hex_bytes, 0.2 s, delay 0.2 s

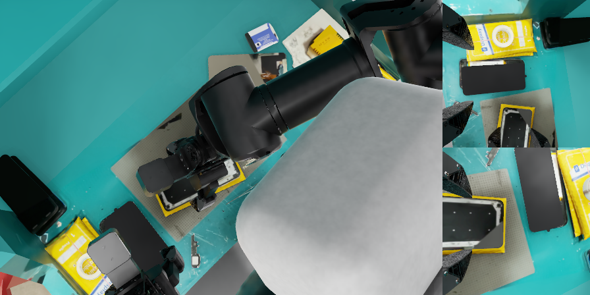R -75 1139 116, -30 94 -16, -46 0 89, 77. L -135 1033 -38, -20 94 29, 83 0 56, 77. Camera 1154, 0 99 16, 100 0 0

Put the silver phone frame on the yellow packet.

7FA7FD8038008008000688008008008008008002C0
